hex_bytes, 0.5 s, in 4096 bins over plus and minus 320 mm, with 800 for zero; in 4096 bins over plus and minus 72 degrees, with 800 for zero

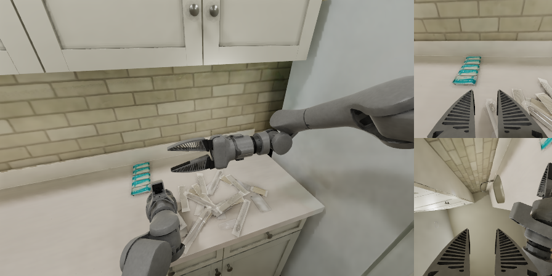R -98 298 391, -97 2 -26, 8 97 -23, 57. L -205 560 489, -33 50 80, 93 1 37, 49. Base. Camera 651, 0 50 86, 100 1 0

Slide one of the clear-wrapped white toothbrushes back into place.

done
